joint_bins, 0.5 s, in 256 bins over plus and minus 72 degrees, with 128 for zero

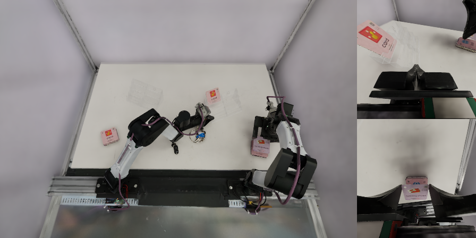R joints -22 74 47 -43 -5 -10, 229 -388 62, 34 -4 -94, -19 -98 -3, 78. L joints -48 134 64 70 16 1, 354 -153 41, 42 -90 -7, -91 -42 -2, 0. Camera -179 11 941, 50 2 -87, 2 -100 -1

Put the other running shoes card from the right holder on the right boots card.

128 128 127 129 128 128 205 128 128 128 128 128 128 0
